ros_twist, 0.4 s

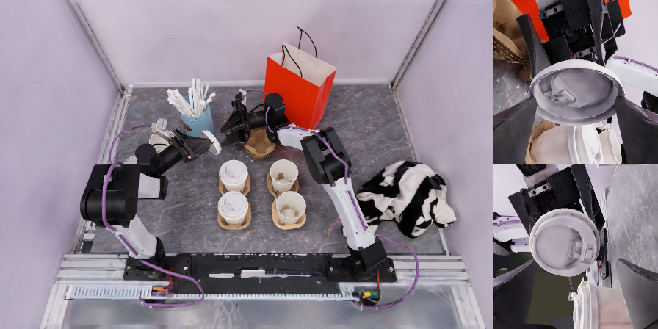R 398 108 142, -25 97 3, 7 5 -100, 85. L 356 161 157, 68 -73 3, -36 -30 89, 79. Camera -172 4 953, 49 3 -87, 1 -100 -3

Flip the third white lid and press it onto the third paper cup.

right_twist: {linear: {x: 0.000, y: -0.001, z: 0.000}, angular: {x: 0.00, y: -0.01, z: 0.00}}
right_gripper: {position: 0.086}
left_twist: {linear: {x: 0.001, y: -0.001, z: 0.005}, angular: {x: 0.00, y: -0.03, z: 0.00}}
left_gripper: {position: 0.083}
